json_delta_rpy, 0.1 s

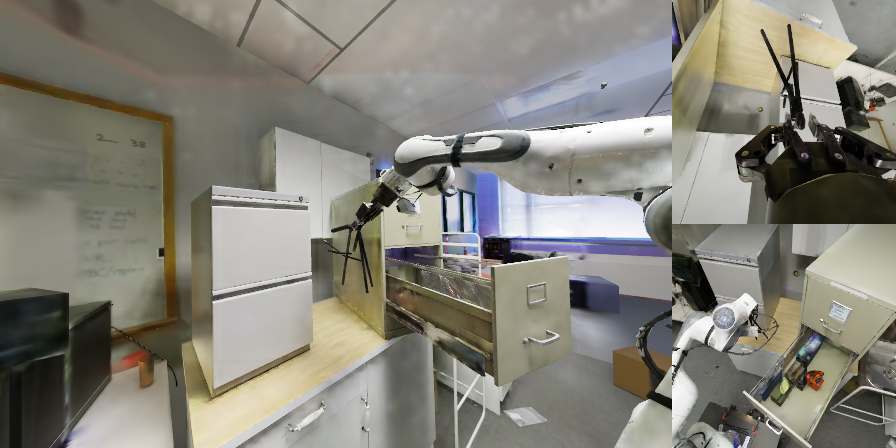R 593 39 540, 69 27 -67, -37 93 0, 33. Camera 49 521 540, 81 -59 2, -59 -81 -3

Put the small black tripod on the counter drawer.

{"arm": {"position": {"x": 7.7, "y": 19.3, "z": -17.3}, "rotation": {"roll": -0.9, "pitch": 1.5, "yaw": 2.7}, "grip": 0.00}}
